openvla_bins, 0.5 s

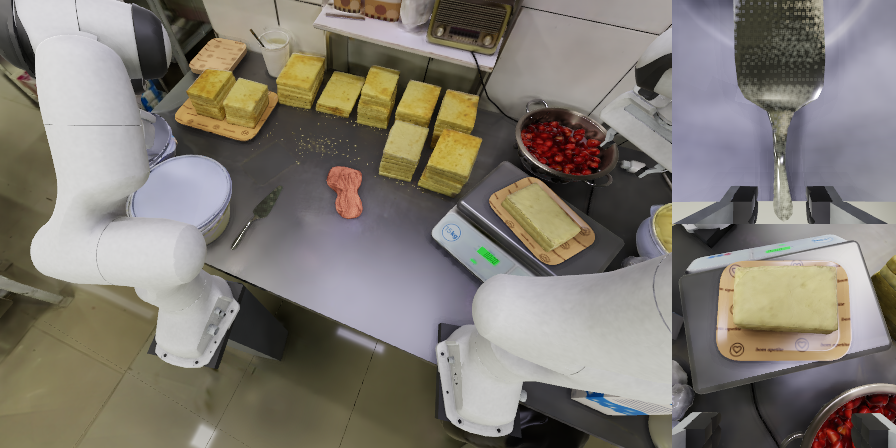R 619 -143 654, -11 53 84, -46 -78 43, 73. L -635 -198 878, -18 98 5, 97 19 -12, 27. Camera 802, -2 -47 -88

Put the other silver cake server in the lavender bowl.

128 128 128 128 128 128 249 170 114 86 143 153 151 89
